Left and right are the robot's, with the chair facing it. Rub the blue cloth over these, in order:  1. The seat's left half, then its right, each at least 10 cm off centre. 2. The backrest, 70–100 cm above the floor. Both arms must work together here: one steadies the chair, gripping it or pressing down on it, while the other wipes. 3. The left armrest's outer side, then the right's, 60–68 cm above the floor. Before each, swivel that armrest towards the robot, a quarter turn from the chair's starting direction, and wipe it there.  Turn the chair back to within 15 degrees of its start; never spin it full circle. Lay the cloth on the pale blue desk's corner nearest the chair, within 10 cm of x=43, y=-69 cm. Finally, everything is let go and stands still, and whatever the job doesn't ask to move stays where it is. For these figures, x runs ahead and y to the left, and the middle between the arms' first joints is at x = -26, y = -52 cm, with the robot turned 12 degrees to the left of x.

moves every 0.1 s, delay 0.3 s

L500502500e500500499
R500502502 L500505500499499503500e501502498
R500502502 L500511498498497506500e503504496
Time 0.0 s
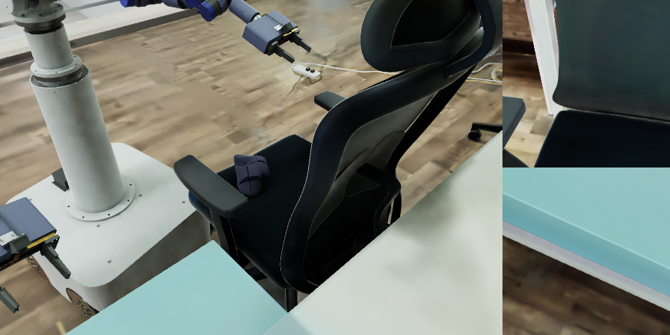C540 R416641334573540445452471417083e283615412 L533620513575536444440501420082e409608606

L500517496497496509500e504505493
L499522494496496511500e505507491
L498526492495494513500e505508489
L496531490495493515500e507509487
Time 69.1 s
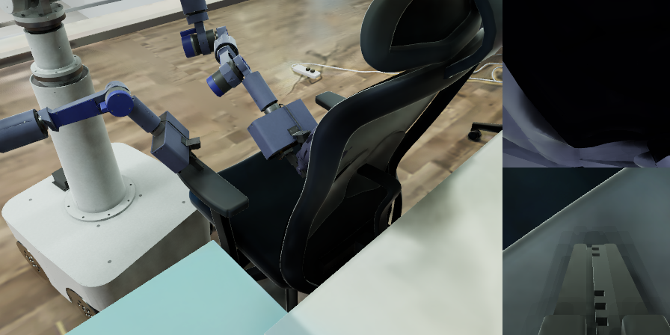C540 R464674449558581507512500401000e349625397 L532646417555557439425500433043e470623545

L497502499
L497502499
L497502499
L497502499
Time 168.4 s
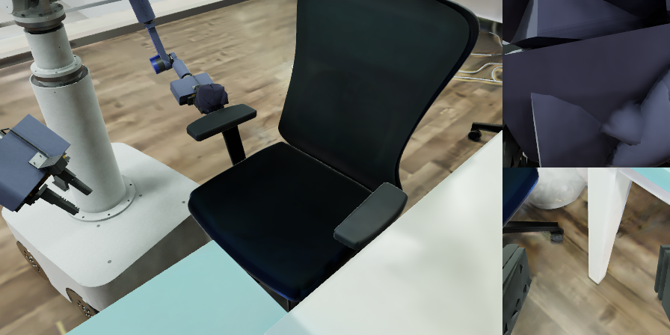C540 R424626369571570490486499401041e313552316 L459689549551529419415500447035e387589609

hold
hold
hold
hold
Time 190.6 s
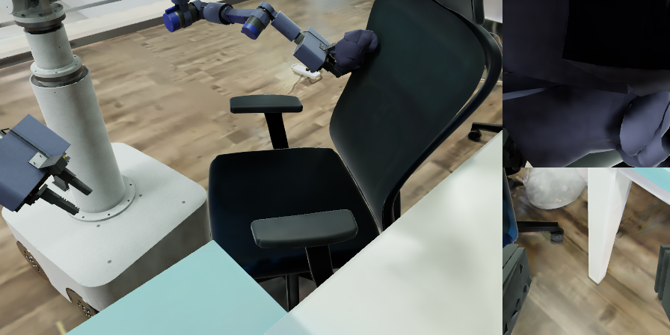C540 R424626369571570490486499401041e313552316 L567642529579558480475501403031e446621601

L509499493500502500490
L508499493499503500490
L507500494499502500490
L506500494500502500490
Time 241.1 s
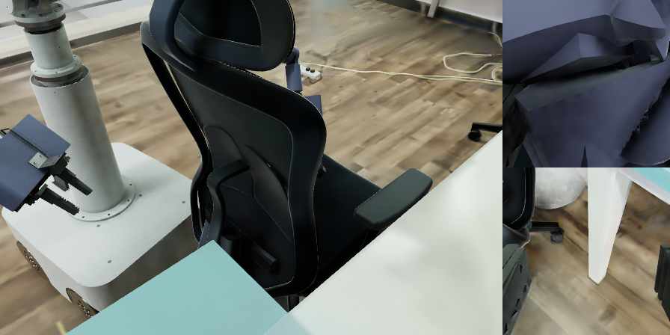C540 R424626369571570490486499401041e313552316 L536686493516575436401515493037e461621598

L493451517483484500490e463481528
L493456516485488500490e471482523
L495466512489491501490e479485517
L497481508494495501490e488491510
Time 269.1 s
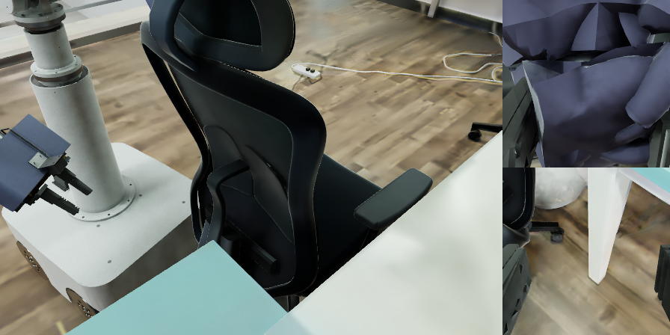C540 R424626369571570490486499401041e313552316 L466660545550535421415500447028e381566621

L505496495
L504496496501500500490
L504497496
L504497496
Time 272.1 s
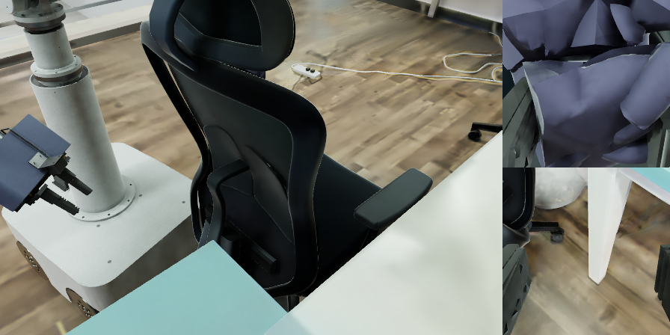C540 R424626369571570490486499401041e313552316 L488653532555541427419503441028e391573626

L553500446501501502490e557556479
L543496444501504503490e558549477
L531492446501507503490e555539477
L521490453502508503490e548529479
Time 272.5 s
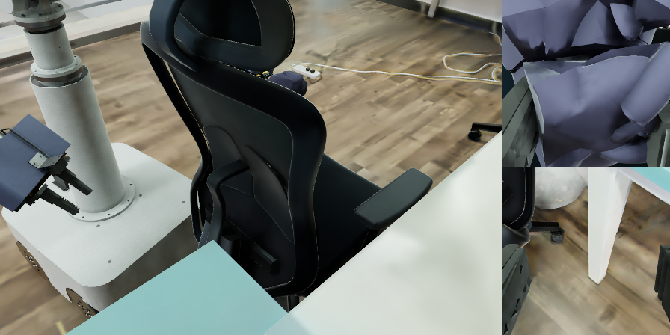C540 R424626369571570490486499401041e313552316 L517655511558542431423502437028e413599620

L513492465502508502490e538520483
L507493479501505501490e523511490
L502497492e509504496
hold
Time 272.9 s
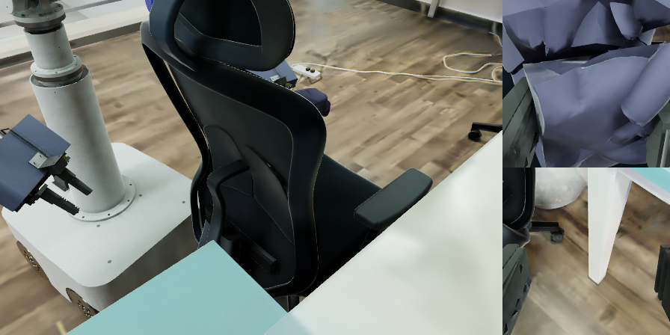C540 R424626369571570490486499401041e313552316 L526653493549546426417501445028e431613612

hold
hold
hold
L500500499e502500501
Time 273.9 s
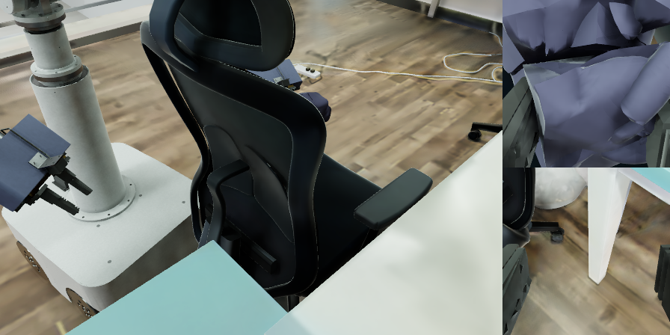C540 R424626369571570490486499401041e313552316 L525653488542548423412501452028e440615612

L484507491502513500490e526496508
L483508493503514500490e528495508
L481508494503514501490e530494508
L480507496502515500490e531492509
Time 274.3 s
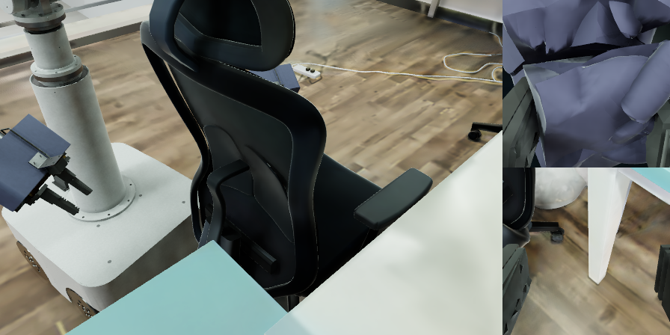C540 R424626369571570490486499401041e313552316 L519656483528551418405503469028e449614615

L479508499502516500490e531490509
L479507502502516501490e531489508
L480505505502516501490e532487508
L480504508502516501490e531486509
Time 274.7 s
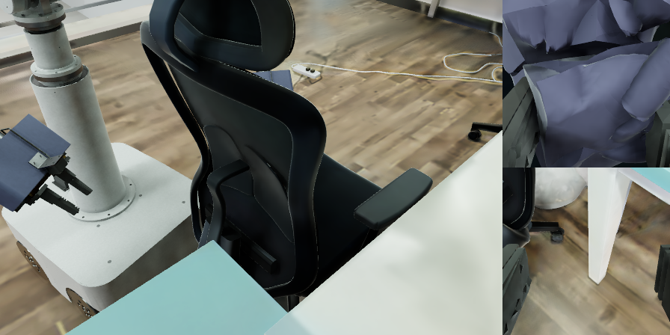C540 R424626369571570490486499401041e313552316 L511659481511553416401503489028e460611618

L481502511501515501490e529484509
L483500512500514501490e528483509
L485499514500513502490e527482508
L487497515500512502490e524482508
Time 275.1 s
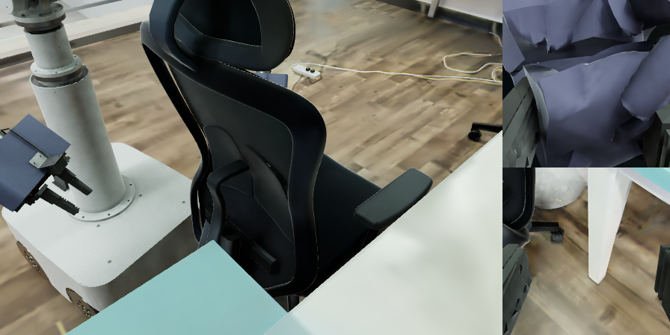C540 R424626369571570490486499401041e313552316 L500661484487555418402503517028e474605622

L490495515499510501490e522482508
L492494514498509501490e520482507
L494493514499508502490e518483506
L495492512499506502490e515484505
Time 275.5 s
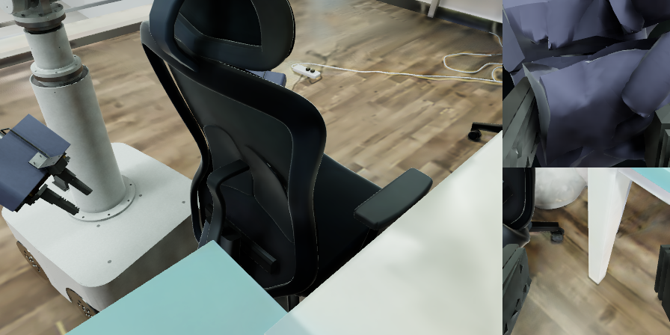C540 R424626369571570490486499401041e313552316 L494660489472554421406501534028e484598625

L497493511498505501490e513486505
L498493510498504501490e510488504
L500494508499503501490e508490503
L500496505499502501490e506493502
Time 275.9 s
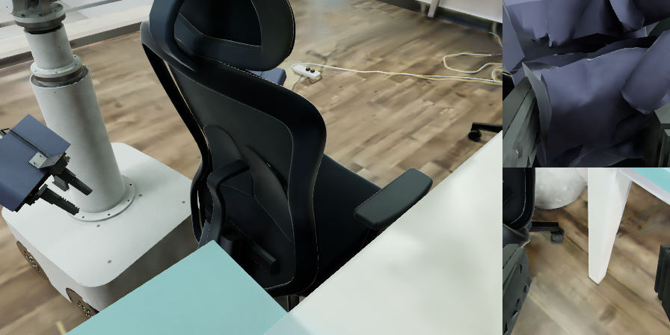C540 R424626369571570490486499401041e313552316 L491656495462551423410501545028e491591628

L500498503e503496501
L501500502e501498501
hold
hold
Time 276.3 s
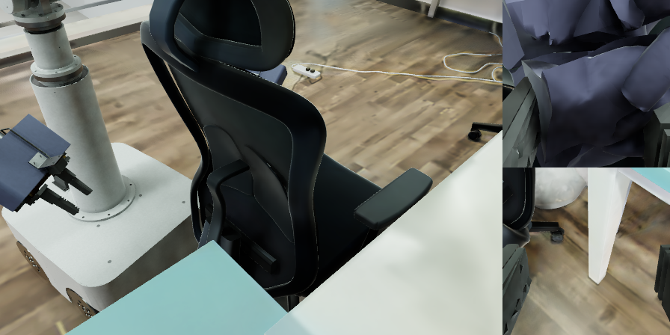C540 R424626369571570490486499401041e313552316 L490654497458548423412501548027e494588629

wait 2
L505505500
L509508500502499499490
L511509499
L511509499502499499490
L511509499
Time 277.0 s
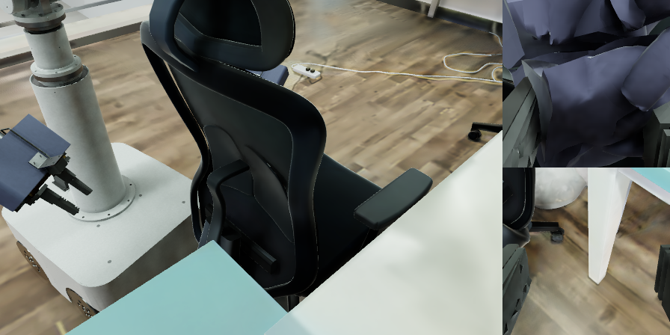C540 R424626369571570490486499401041e313552316 L492656498458549424412501548027e494588629

L511509499501499499490
L510508500502499499490
L510507499502499499490
L511508499
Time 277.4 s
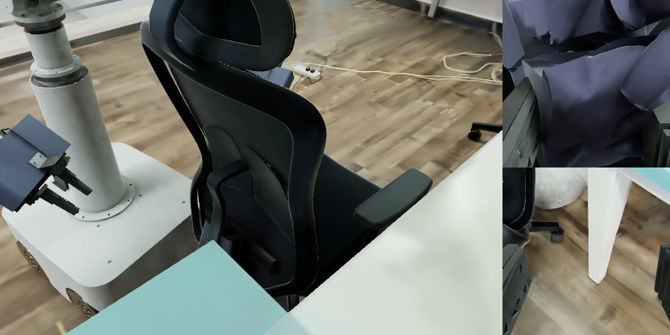C540 R424626369571570490486499401041e313552316 L497660498461552424412501547027e496589627

L511509499501498499490
L511509499
L511509500502499499490
L510508500
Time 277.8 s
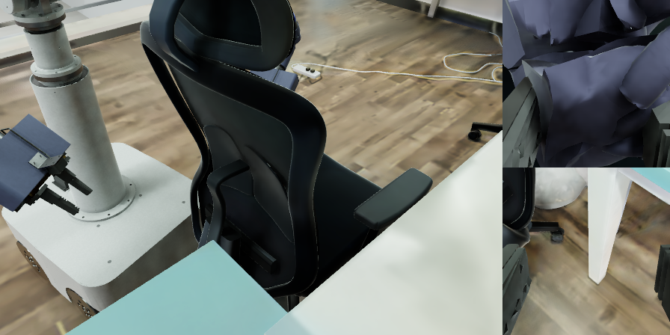C540 R424626369571570490486499401041e313552316 L501663498462554425411501545027e497590625

L510507499502499499490
L510508499
L511509499501499499490
L511509499502498499490
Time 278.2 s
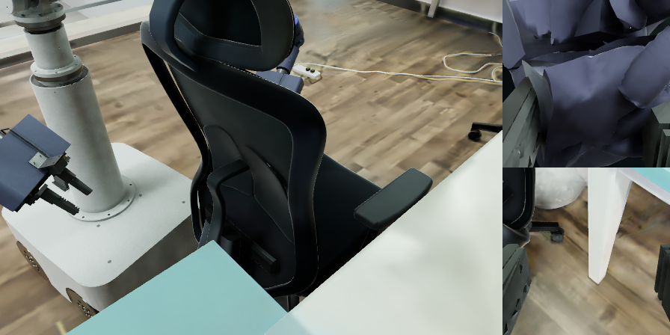C540 R424626369571570490486499401041e313552316 L506666497464556426410501544027e497591623

L510508499
L511508499501499499490
L511509499502499499490
L510508499
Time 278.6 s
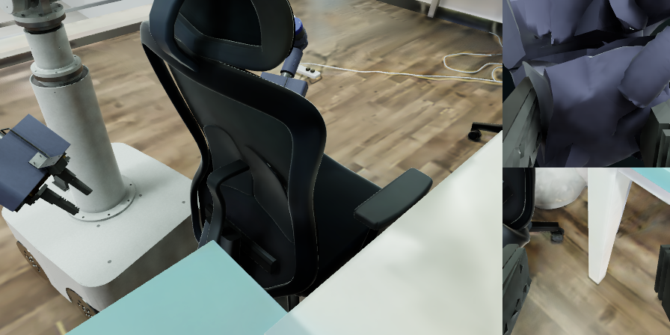C540 R424626369571570490486499401041e313552316 L510670497466559426409501542027e499592621

L508509499501499499490
L507511499502499499490
L506513499502499500490
L506513499502499499490
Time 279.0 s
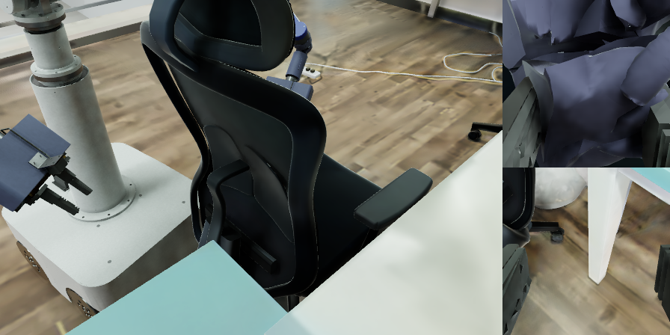C540 R424626369571570490486499401041e313552316 L515674497468561427409501541027e500594618

L506512499502499499490
L506512499502499499490
L505510499
L505510499502499500490
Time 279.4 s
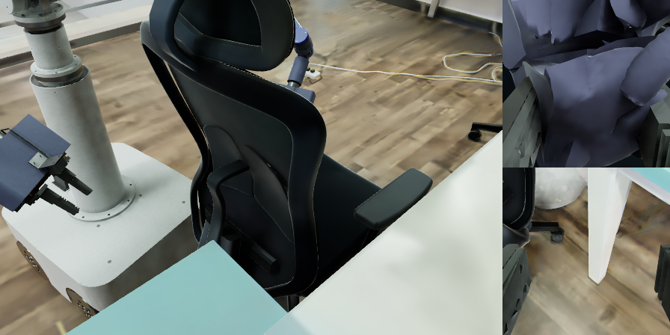C540 R424626369571570490486499401041e313552316 L517679497469563429408501540027e500595616

L506512499
L506512499502499499490
L506512499
L506512499502499499490
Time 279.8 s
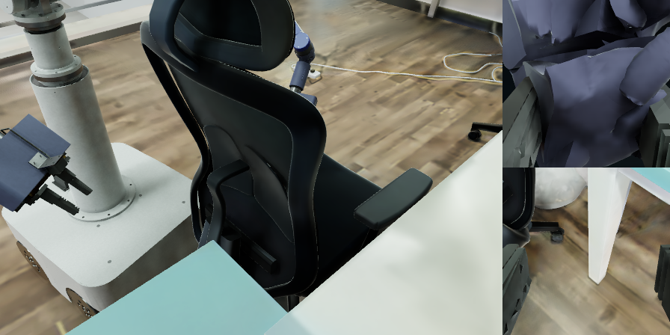C540 R424626369571570490486499401041e313552316 L520684496471565430408500539027e501597613

L505511499
L505509499501499499490
L503505500
L502505499501500499490
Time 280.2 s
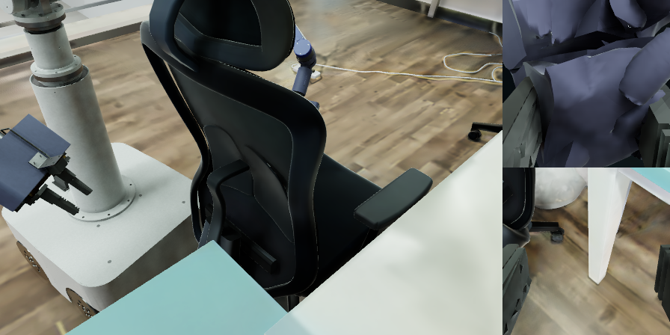C540 R424626369571570490486499401041e313552316 L522690496473568432407500537027e502598610

L503507499
L504507499501499500490
L504507500
L503506500501500500490
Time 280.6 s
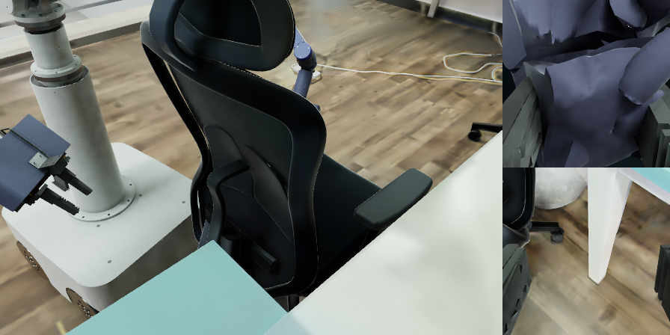C540 R424626369571570490486499401041e313552316 L523692496474569432407501537027e502599609

L502505499
L502504499501499499490
L502504500
L502504500
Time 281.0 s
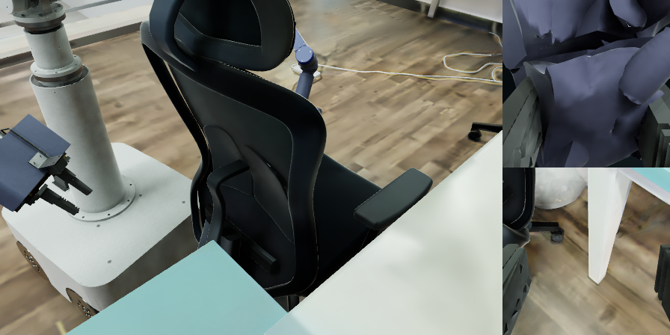C540 R424626369571570490486499401041e313552316 L525695496475570433407501536026e502600607

L502504500
L502503500
L502503500501500500490
L501503500
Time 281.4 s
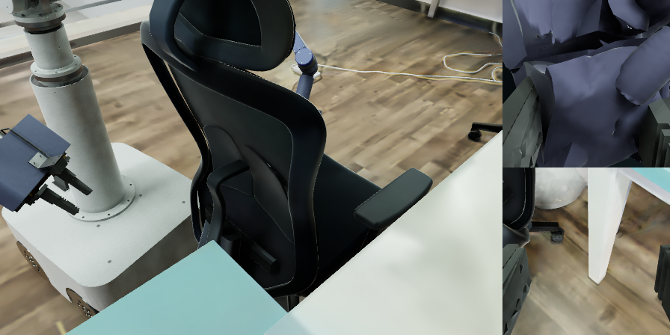C540 R424626369571570490486499401041e313552316 L526697496476571434406501535026e502601606

L501503499
L502503500501499500490
L502503500
L501503500
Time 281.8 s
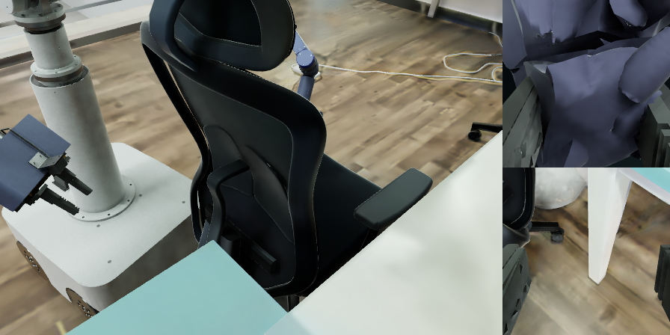C540 R424626369571570490486499401041e313552316 L527698495476571434406501535026e502601605

L501503500
L502503500501500499490
L501502499
hold
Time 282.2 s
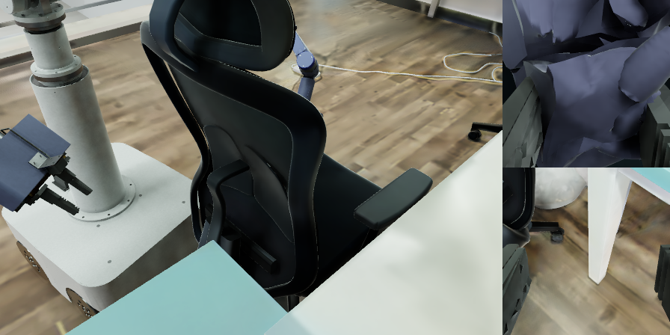C540 R424626369571570490486499401041e313552316 L527700496476572435406500535026e502602604

L501501500500500500477
L500501501500500500477
L500499500500500500477
hold
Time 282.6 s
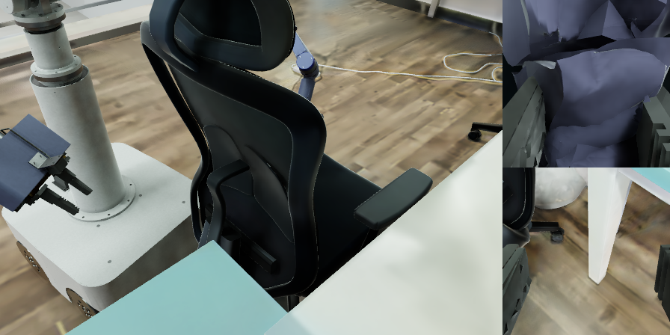C540 R424626369571570490486499401041e313552316 L527700495477572435406501535024e503602603

L500506500
L500511499
L501511499
L500509499
L500508499
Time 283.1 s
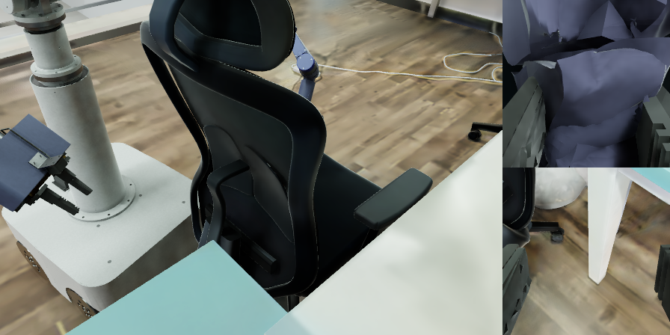C540 R424626369571570490486499401041e313552316 L527702495477573435406501535024e502602602

L501508500
L500507499
L500506499
L500505499
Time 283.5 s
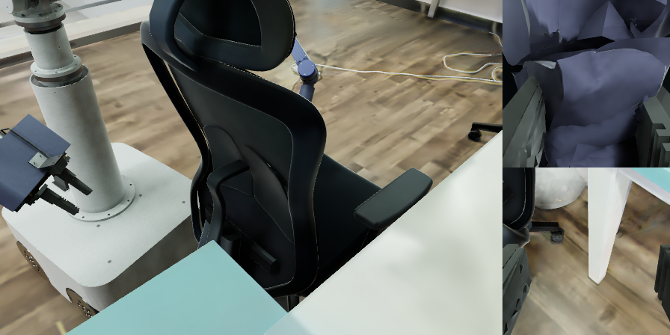C540 R424626369571570490486499401041e313552316 L528706495477573435406501535024e501604599

L500505500
L500504500
L500504499
L500504500
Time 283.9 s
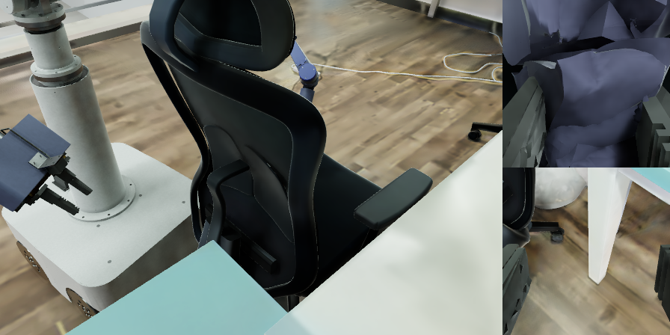C540 R424626369571570490486499401041e313552316 L528709495477573435406501535024e501606597

L500503500
L500503500
L500503500
L500503500
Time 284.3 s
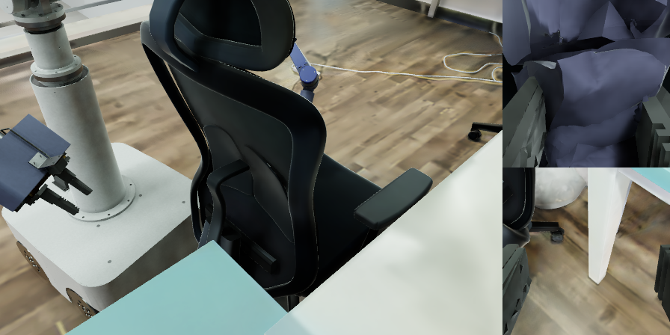C540 R424626369571570490486499401041e313552316 L528710495477573435406501535024e501607596

L500503500
L500503500
L500503499
L500503499
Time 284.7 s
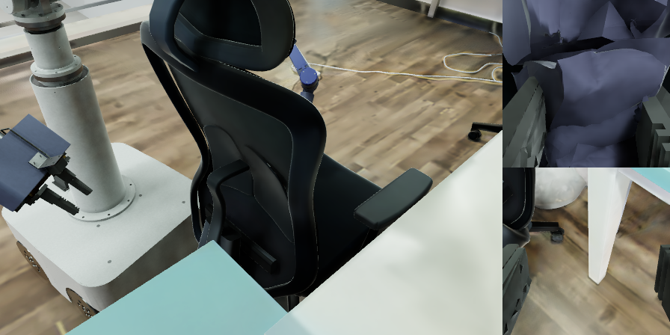C540 R424626369571570490486499401041e313552316 L528712495477573435406501535024e500607595

L500503500
L500502500
hold
hold
